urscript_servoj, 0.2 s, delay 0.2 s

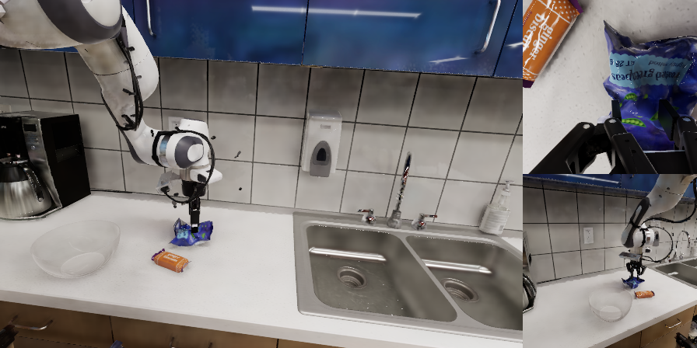R joints -3 45 -6 -98 7 142 55, 652 -96 65, -3 0 -100, 93 36 -2, 41. Camera -72 -358 499, 95 7 -31, 9 -99 6
servoj([-0.0494, 0.7876, -0.1035, -1.7115, 0.1223, 2.4711, 0.9515])
rq_move(136)

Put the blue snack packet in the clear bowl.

servoj([-0.0523, 0.8229, -0.0984, -1.7108, 0.1286, 2.5330, 0.9453])
rq_move(135)
